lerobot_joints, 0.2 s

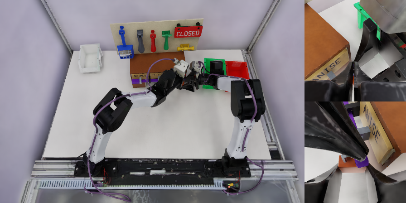R joints 3 119 70 3 -67 -44, 437 -125 72, 20 94 -27, 98 -21 -1, 38. L joints -46 123 80 31 -6 -1, 443 -123 129, 75 -62 -22, -64 -77 0, 0. Camera -166 14 957, 49 3 -87, 1 -100 -3
{"right_j1.pos": 3.3, "right_j2.pos": 118.7, "right_j3.pos": 69.8, "right_j4.pos": 3.2, "right_j5.pos": -66.9, "right_j6.pos": -43.8, "right_grip.pos": 45, "left_j1.pos": -45.8, "left_j2.pos": 123.3, "left_j3.pos": 80.1, "left_j4.pos": 31.1, "left_j5.pos": -6.1, "left_j6.pos": -0.6, "left_grip.pos": 0}

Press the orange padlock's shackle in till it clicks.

{"right_j1.pos": 3.3, "right_j2.pos": 119.6, "right_j3.pos": 69.3, "right_j4.pos": 4.8, "right_j5.pos": -66.7, "right_j6.pos": -43.8, "right_grip.pos": 27, "left_j1.pos": -46.1, "left_j2.pos": 114.7, "left_j3.pos": 74.9, "left_j4.pos": 28.5, "left_j5.pos": -6.3, "left_j6.pos": -0.7, "left_grip.pos": 0}
